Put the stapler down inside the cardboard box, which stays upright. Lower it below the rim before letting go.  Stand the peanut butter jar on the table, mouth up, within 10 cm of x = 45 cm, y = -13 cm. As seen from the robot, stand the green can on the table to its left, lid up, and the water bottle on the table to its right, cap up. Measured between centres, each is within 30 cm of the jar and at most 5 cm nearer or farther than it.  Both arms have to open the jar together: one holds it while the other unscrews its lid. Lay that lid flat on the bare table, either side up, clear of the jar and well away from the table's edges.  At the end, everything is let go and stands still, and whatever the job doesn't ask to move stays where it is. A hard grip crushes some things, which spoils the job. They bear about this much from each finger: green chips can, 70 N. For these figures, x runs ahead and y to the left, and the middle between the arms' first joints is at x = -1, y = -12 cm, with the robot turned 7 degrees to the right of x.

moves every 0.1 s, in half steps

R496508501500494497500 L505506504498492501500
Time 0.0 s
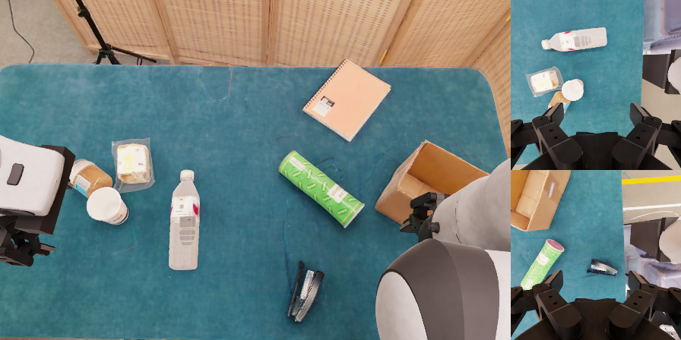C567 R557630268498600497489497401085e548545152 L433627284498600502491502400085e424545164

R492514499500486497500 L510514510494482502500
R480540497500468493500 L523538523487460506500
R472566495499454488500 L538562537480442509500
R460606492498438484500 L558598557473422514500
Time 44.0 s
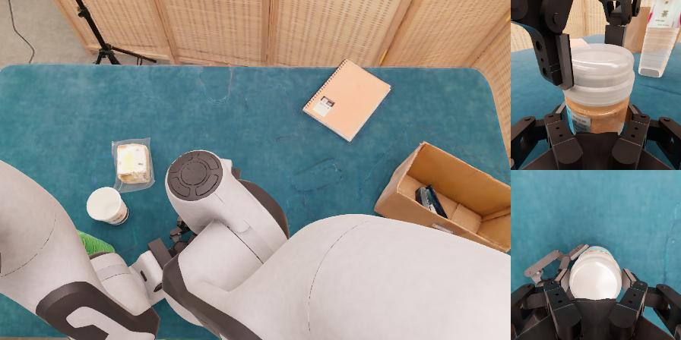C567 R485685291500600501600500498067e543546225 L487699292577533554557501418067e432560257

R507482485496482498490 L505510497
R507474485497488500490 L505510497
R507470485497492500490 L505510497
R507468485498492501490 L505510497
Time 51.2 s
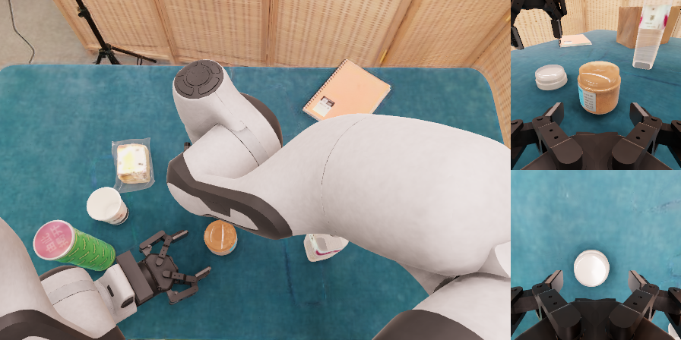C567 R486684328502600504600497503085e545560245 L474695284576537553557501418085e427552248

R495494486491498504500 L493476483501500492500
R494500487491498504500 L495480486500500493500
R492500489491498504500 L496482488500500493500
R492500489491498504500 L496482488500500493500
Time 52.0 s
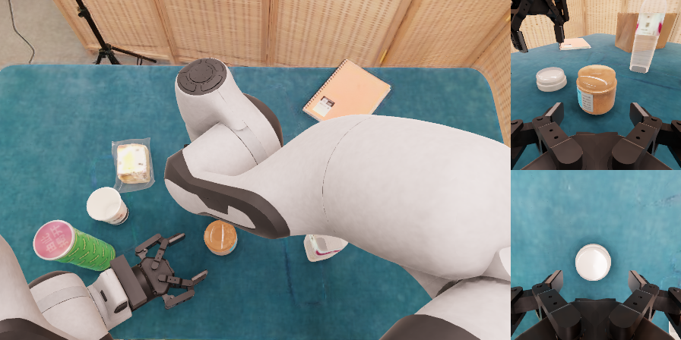C567 R486684326501600500600499504085e545560245 L473692282577535553557500418085e425551247

R498498504 L502494499
R499496506
R499498506
R499498506
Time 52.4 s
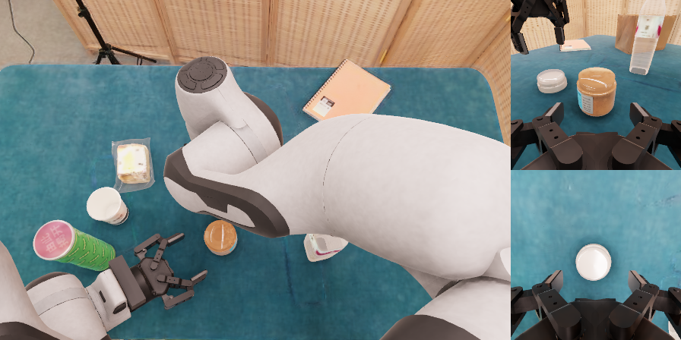C567 R486684326500600500600500504085e545560245 L473691282577535553557500418085e425550246

L503504500
L503504500
L503504500
L503504500
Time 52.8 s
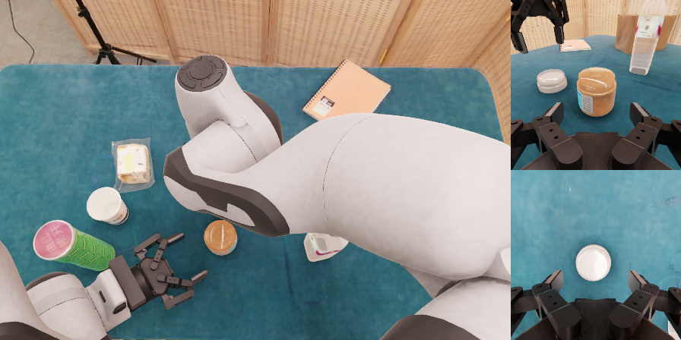C567 R486684326500600500600500504085e545560245 L473691282577535553557500418085e425550246

L503504500
L503504500
L503504500
L503504500
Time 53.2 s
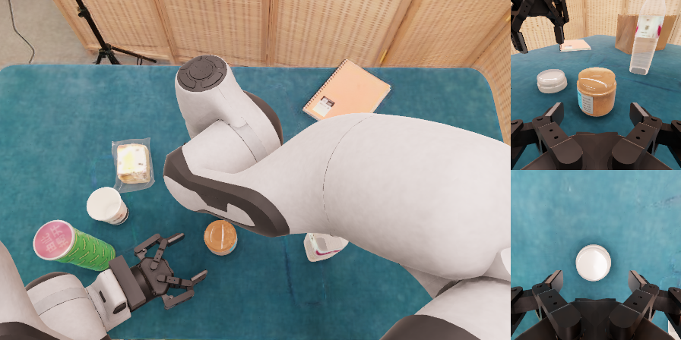C567 R486684326500600500600500504085e545560245 L473691282577535553557500418085e425550246

L503504500
L503504500
L503504500
L501504502
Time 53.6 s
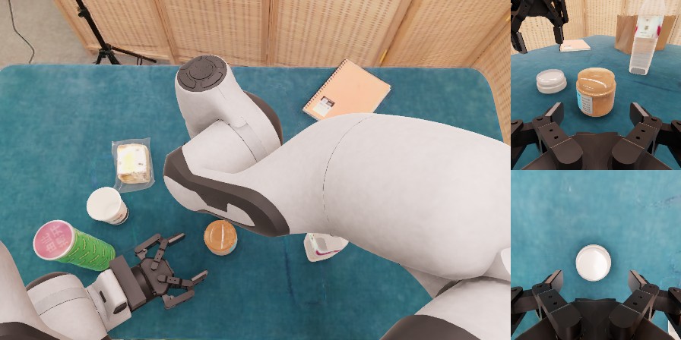C567 R486684326500600500600500504085e545560245 L473691282577534553557500418085e425550246

L501504502
L498504501
L500504500
L500504500
L498504501
L498504501
L500504500
L498504501
L498504501
L500504503
L500504503
done
